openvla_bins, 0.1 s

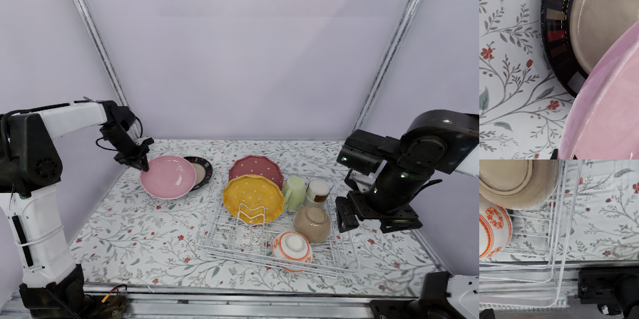R 279 154 416, 2 77 64, 100 0 -3, 94. L -353 33 688, 24 71 66, 96 -9 -25, 4. Camera 579, -1 -77 -64

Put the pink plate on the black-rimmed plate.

128 128 128 128 128 128 255 127 131 139 121 127 123 0
